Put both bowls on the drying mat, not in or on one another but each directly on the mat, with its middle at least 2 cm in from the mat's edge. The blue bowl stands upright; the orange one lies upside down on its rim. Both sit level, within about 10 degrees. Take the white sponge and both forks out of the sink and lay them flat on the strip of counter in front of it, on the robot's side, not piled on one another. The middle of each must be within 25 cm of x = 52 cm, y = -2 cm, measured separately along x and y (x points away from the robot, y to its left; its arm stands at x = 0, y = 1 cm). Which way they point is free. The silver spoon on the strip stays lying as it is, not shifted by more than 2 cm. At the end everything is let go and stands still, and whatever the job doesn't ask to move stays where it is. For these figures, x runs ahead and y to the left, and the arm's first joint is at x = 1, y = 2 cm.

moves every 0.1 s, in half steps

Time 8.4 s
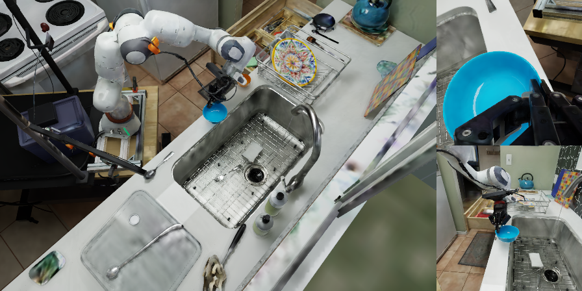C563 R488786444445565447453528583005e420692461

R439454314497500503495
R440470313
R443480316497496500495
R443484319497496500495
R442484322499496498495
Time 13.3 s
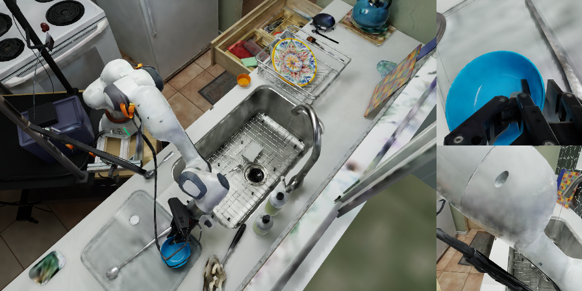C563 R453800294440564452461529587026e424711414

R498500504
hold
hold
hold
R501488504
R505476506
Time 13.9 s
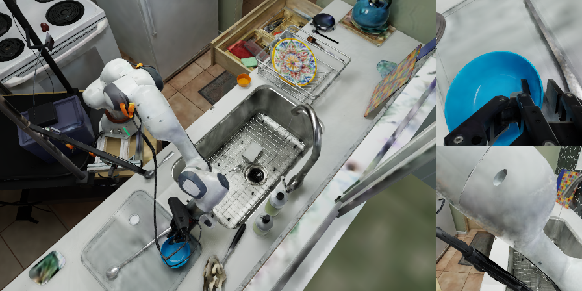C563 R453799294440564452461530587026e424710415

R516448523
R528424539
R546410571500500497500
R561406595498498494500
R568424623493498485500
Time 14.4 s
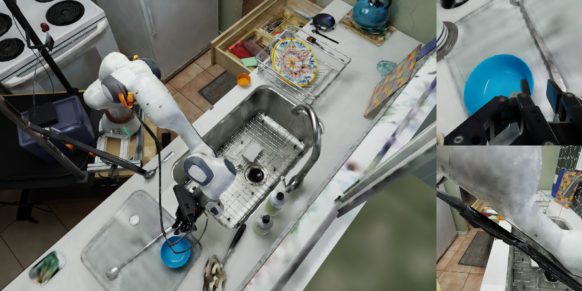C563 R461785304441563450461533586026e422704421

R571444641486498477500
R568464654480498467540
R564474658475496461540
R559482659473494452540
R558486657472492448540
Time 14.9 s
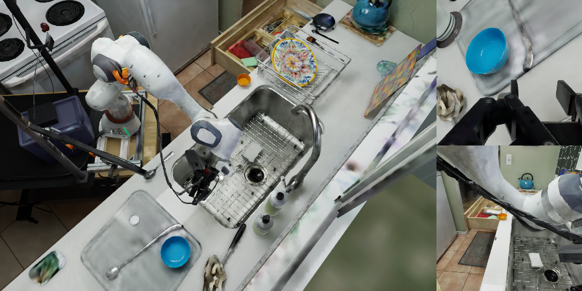C563 R477777332456566439470553579052e413692437

R552488660474492444540
R549488659475492442531
R548488661478492440522
R547488659480492439512
R544486659482492437500
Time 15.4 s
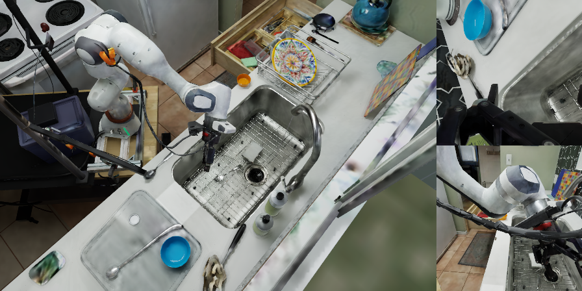C563 R488775363483565426490574567088e397683450

R544486659483492439500
R544486659487492438500
R544486659490490438500
R544486656492490437500
R544486656494490437500
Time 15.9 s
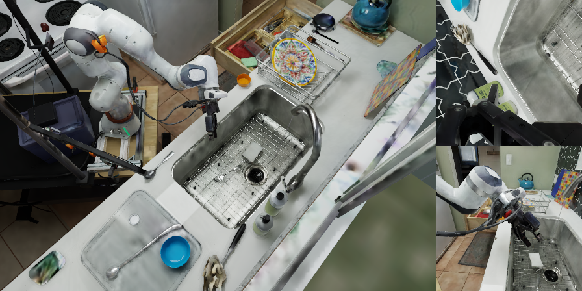C563 R497774396512558419517579559088e384680459

R545486657497490437500
R547488659498488439500
R549490659501488439500
R549492659504486439500
R549494659507486440500
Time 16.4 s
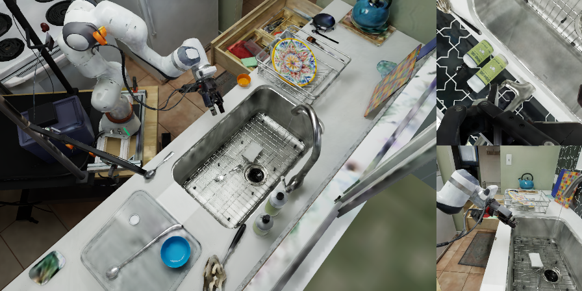C563 R504773428541546421542567561088e378680464

R548496658508486441500
R548500658508486441500
R551506661509486443500
R553518664514484444500
R556528667515482446500
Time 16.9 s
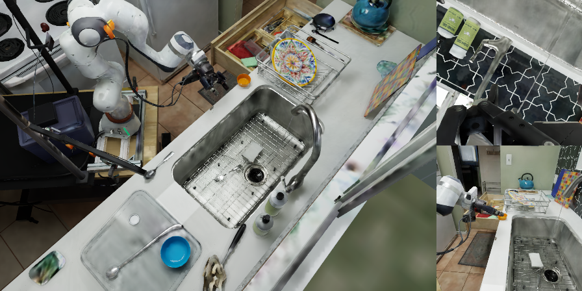C563 R509774459565528430556545570088e382681467

R560534669519482448500
R564540671520480449500
R565546672521480451500
R565554675524478454500
R561558660524480460500
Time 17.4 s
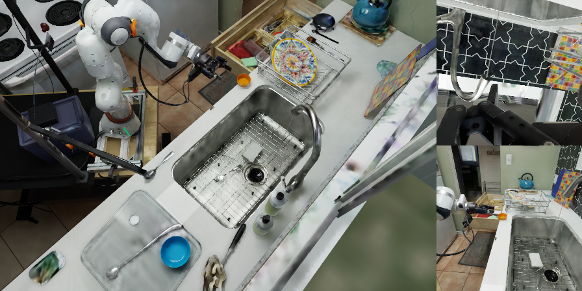C563 R515778490584508446553517583088e399684472

R559558646523482465500
R551550608519490476500
R546542577514494483500
R537530542511500491500
R531518521506504498500
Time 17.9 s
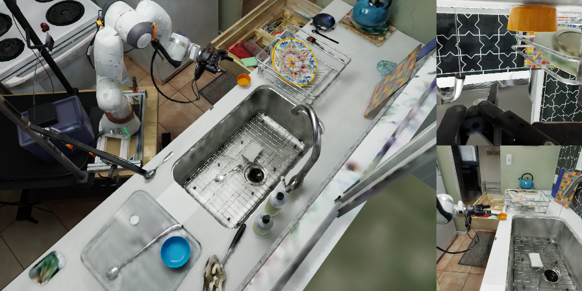C563 R519784508590499455545501590088e414691476

R526512507503506500500
R524508504501506502500
R521508503501506502500
R520510502501506502500
R518510500501506502500
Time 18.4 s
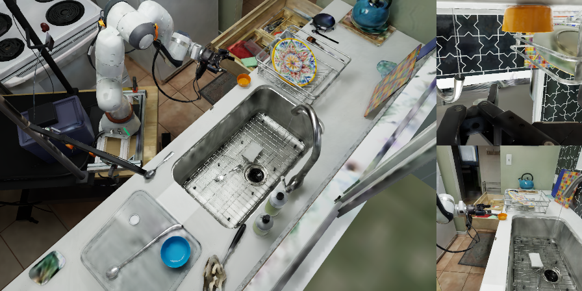C563 R521784509589499455545499589088e416692477

R514510498
R509508498
R503504497
hold
R496496498
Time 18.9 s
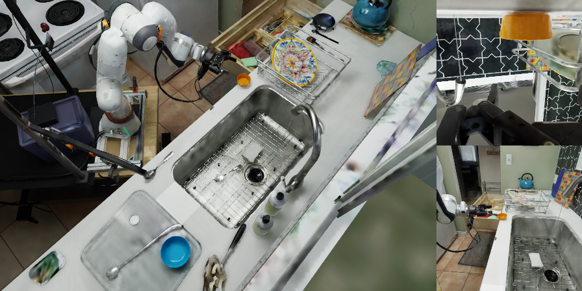C563 R523786509588500453547499588088e419694477

R494494499
R494496499
R494496499
R496496498
R496496498
R496496495
R497496497
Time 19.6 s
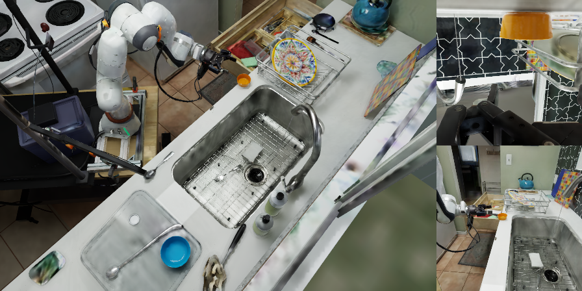C563 R522786509588500453547500588088e418694477

R497496497
R499496498
R497498500
hold
hold
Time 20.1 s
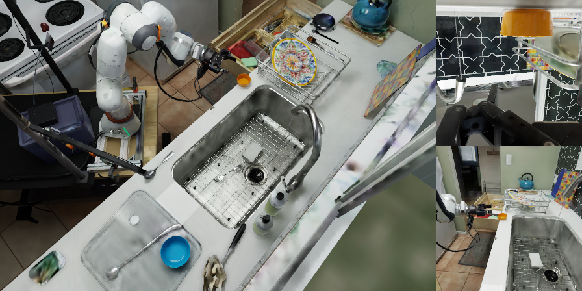C563 R522785509588500453547500588088e418694477

R500510497
R503518495
R509538489500502500500
R518558487500504500500
R535576479500506500500
R552586475502508499500
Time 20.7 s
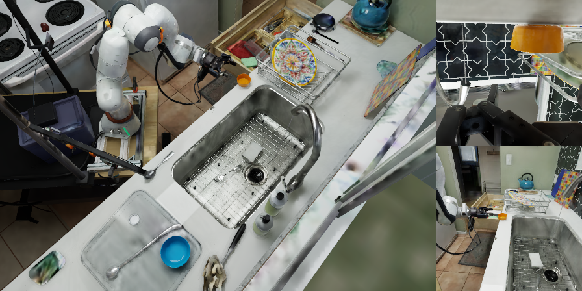C563 R523791505587501450550502587088e421696478

R572576474503508497500
R585564471505506496500
R585546474503504495500
R579532476503502495500
R564524483505500496500
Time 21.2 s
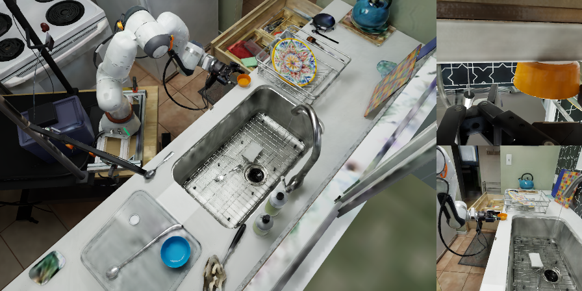C563 R534798497584499446554502584088e430703478

R552520491506498498500e539530478
R538520499504496499500e532524479
R531522503506496501500
R524522506
R520522509
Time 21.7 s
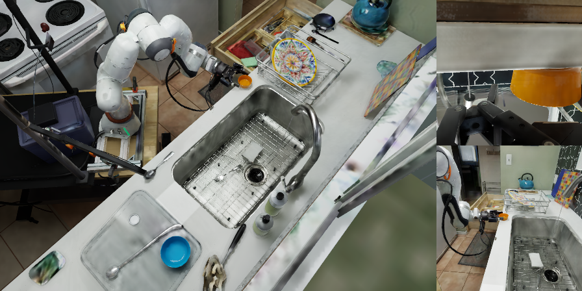C563 R537798495584499445555501584088e432704476

R519522510
R519520510
R518520506
R513516503
R507510502
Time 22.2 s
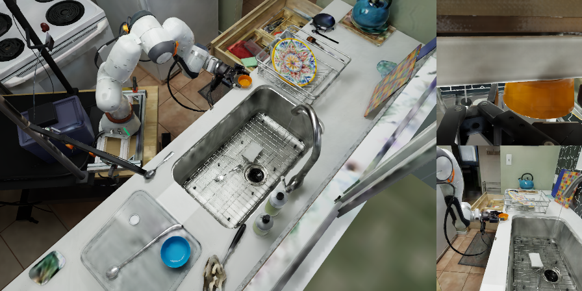C563 R540800496584500446554500584088e435706475

R503502503
R500498503
R497496503
R497496500
R497496500
R497496497
R497496497
R497496497
R497496497
R497496497
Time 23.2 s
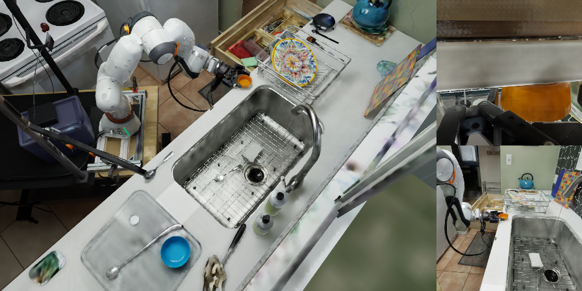C563 R540801497584501446554500584088e435707475

R497496497499500498460
R497496497499500498460
R497496497499500498460
R496498498500500500460
R496498498500500500460
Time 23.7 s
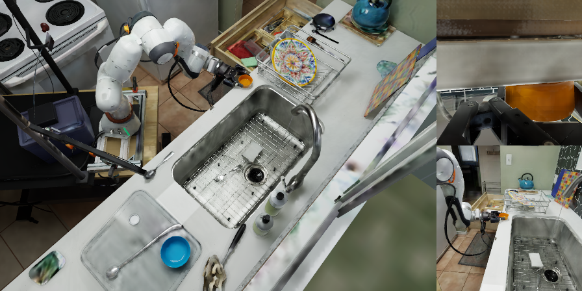C563 R540800497584500446554500584072e435707475

R496498498500500500460
R497498500500500500460
hold
hold
hold
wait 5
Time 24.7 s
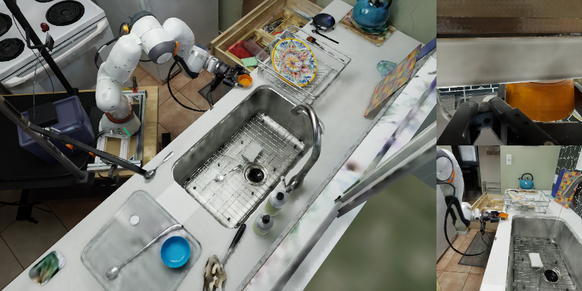C563 R540800497585500447553500585072e434706475

R497488497
R495474494
R485444476
R475416458498502501490
R463398421491508511490
R456388391484512518490
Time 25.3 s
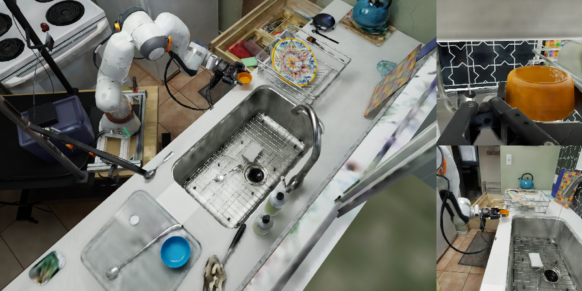C563 R538789491583501445555501583072e426699472

R447398362473522536490
R443412344463528549490
R437432337456532563490
R435448335455534571490
R428464336458532577490
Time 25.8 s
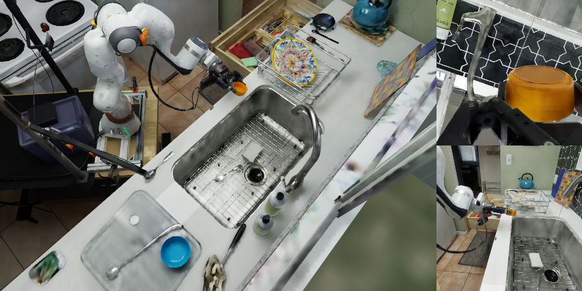C563 R528775461568512428564538566072e406686467

R425474338459532581490
R416484340464528585490
R412490344468528589490
R406496347473524593490
R403498349477522595490
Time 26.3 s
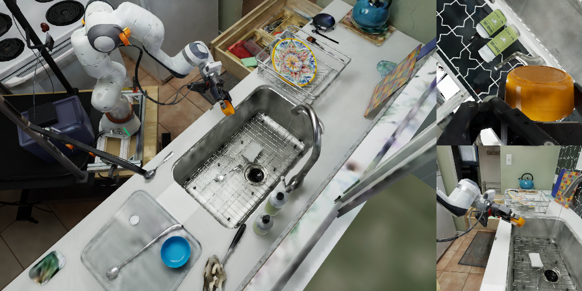C563 R512773430541525412543580543072e395682464

R400500352483520595490
R397504354489520596490
R395506358494518596490
R395510358498516598490
R393510360504514598490
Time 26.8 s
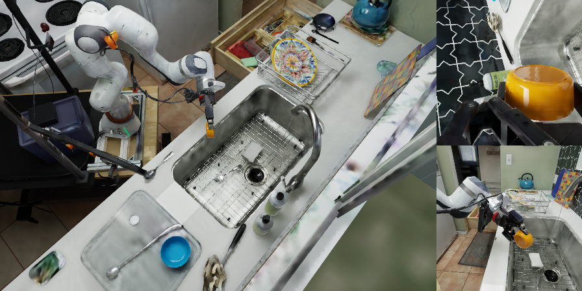C563 R492774402509536407495593536072e388681461

R392512358510514599490
R391512359517514598490
R391512359519514598490
R392510361525512596490
R396508360530514595490
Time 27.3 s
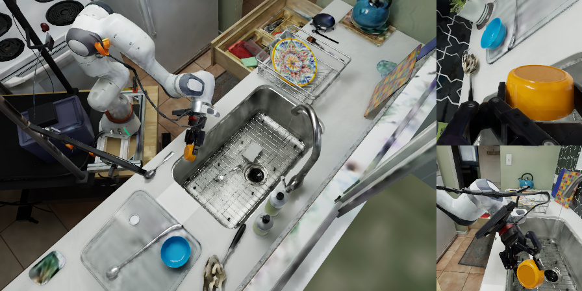C563 R469777375478544413449571548072e388681457

R398512359534514594490
R401516356540514594490
R402522358543514589490
R402526358545514585490
R402530358539512569490
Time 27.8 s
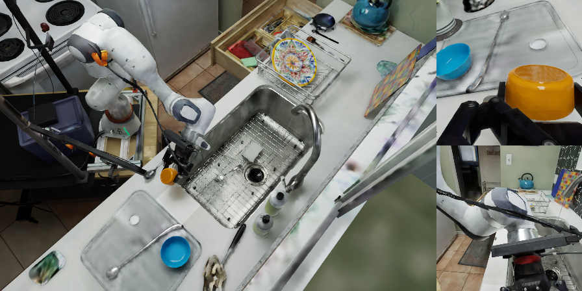C563 R447780350450546426427523564072e394682449

R401534359533510556490
R403548365522508539490
R408560368513502525490
R428576386504498517490
R442588402502498514490
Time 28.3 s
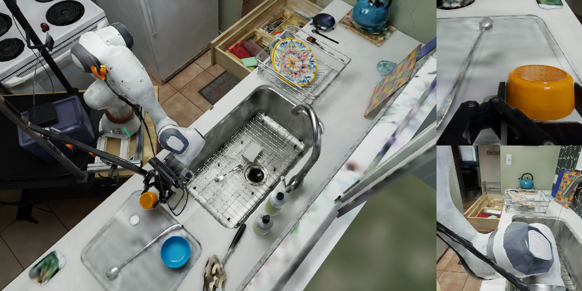C563 R427790329439545435428502569072e400686438

R469584432499498511490
R489578449496498508490
R503558463496498508490
R508542470495496507490
R510524471497496505490
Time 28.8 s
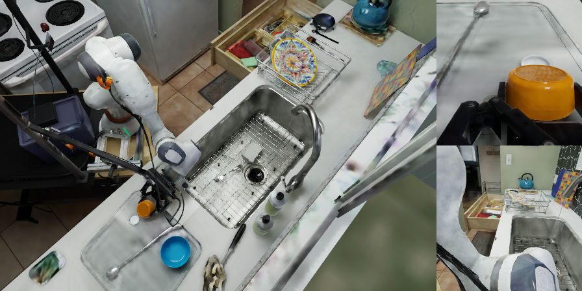C563 R423801324438545435428500569072e406689432

R508514472497498505490
R508512475497498505490
R505512475497498505490
R504512476497498505490
R504512476497498505490
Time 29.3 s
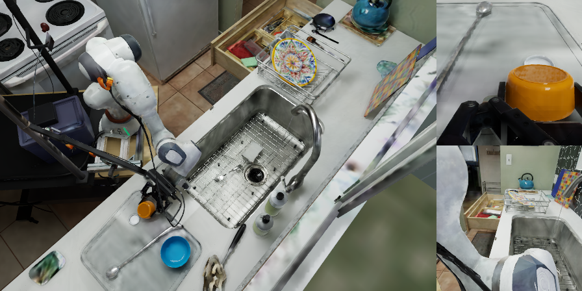C563 R424801323438544435427500569072e407690431

R503512479497498505516
R504510486498500504516
R502508493500500503516
R502504499498500501510
R500494500
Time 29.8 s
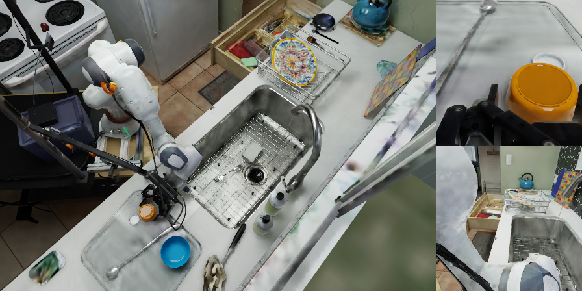C563 R425804321438543434427500568088e409692429

R500490503
R498488504
R497488505
R497490505
R497490505
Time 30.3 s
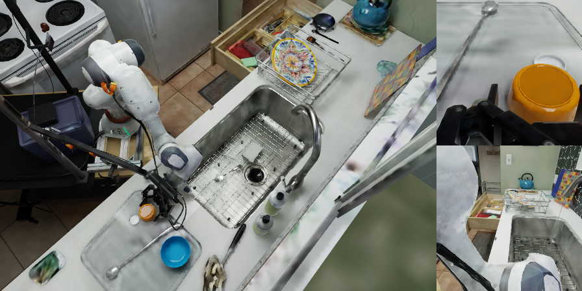C563 R425804320438542434427500568088e409692429

R497492505
R497496505
R495498507
R495502507
R495502507
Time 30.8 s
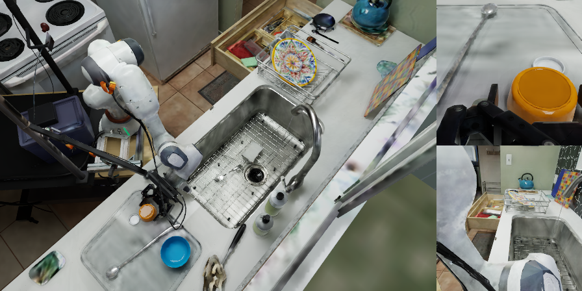C563 R425803320438542434427500568088e408692429

R497502505
hold
hold
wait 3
R507490505
R513480510
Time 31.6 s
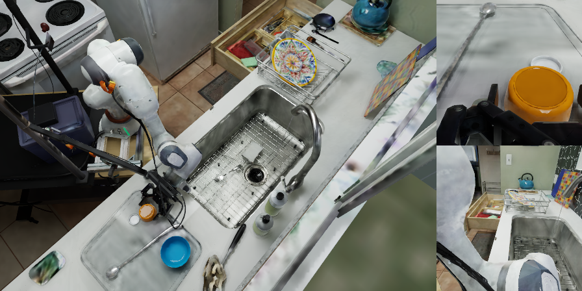C563 R425802321438542434427500568088e408691430

R532456528
R548436546
R576426572507502496500
R594422591512504493500
R613434601519506482500
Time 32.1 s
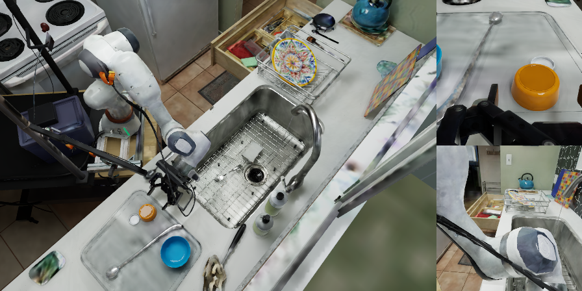C563 R437791331440544433426502568088e405688436

R626448601524506475500
R633466597530508470500
R638478593533508467500
R642488592534510466500
R647494591535510463500
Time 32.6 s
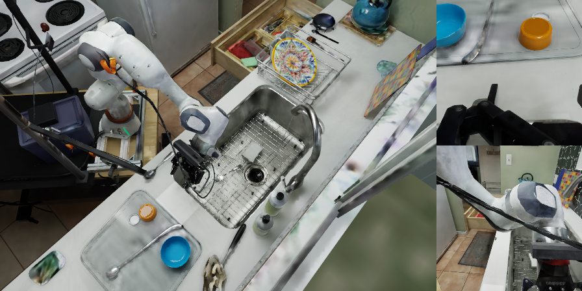C563 R461784351450565443429507570088e403685443

R651502593537510464500
R653508593537510464500
R655520592537510464460
R658532590539510465460
R658554587539510465460
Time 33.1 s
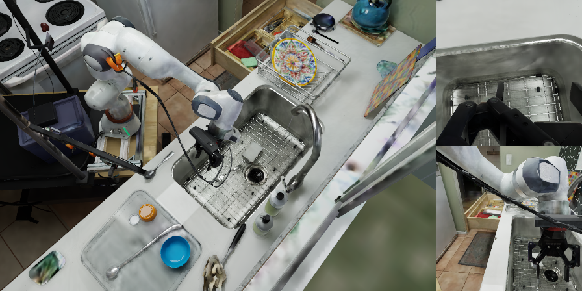C563 R486783371465585461435508576070e406686444

R660572583539510465460
R649598576539510462469
R638618572539512462478
R617642562539514462488
R600656552539514462500
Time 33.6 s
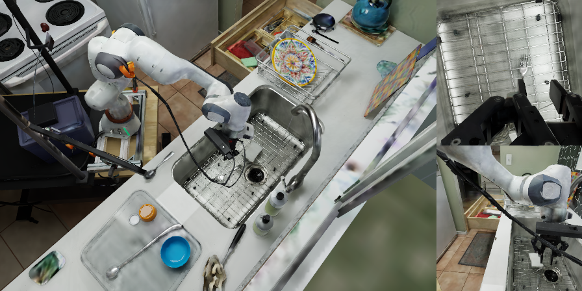C563 R508800387484597483440504580033e415691440

R579670541534514466500
R561678532531512472500
R546666524523510478500
R537652516517508483500e562560462
R530616508513506487500e552550472
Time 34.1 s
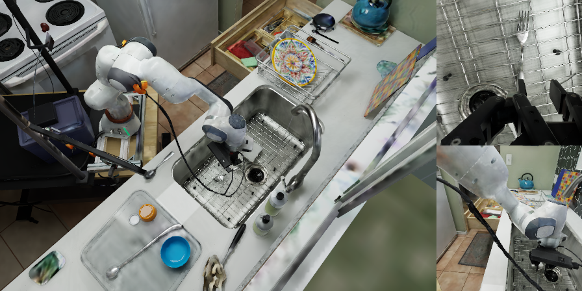C563 R516829394496600497445500583033e423699432

R525584502508504491500
R520548496505502493500
R519526495503502495500
R519514492503502495500
R519512492503502495500
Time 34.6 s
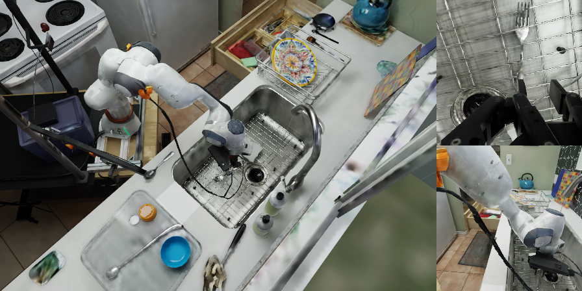C563 R516836395497600499445499584033e427703430

R518512490503502495500
R518512490
R516512492
R513512494
R510510497
